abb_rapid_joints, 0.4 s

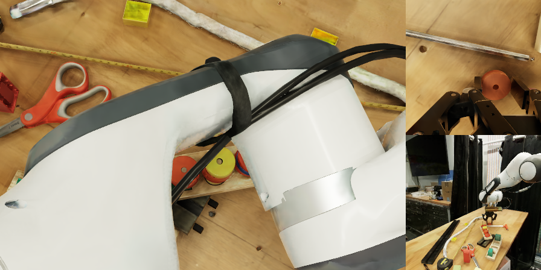R joints -2 35 -18 -96 15 129 13, 646 -204 16, -1 1 -100, 63 77 0, 35. Camera 461 -134 677, 20 17 -96, 64 -76 0
MoveAbsJ [-1.9,35.0,-18.4,-96.3,14.6,129.0,12.8], vmax, fine, tool0;
g_MoveTo 35.5;

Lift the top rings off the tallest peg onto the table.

MoveAbsJ [-1.9,35.3,-18.3,-95.7,14.6,128.7,12.9], vmax, fine, tool0;
g_MoveTo 22.2;
